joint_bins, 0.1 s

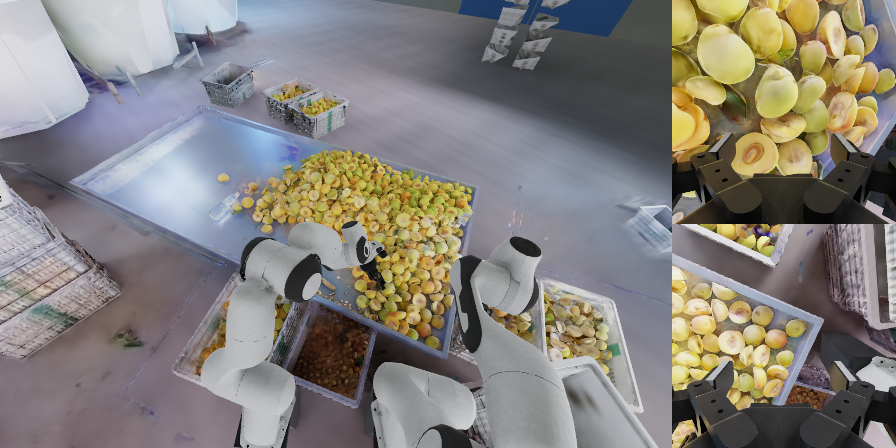R joints -12 -44 -20 -151 -14 108 21, 268 -424 717, 0 1 -100, -100 -2 0, 85. L joints -14 28 -20 -117 -34 137 6, 445 -163 482, -29 -44 -85, -75 -45 49, 85. Camera -123 6 1545, 64 3 -76, 7 -100 2

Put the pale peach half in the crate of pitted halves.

128 128 128 128 128 128 128 255 124 127 128 125 130 136 127 203
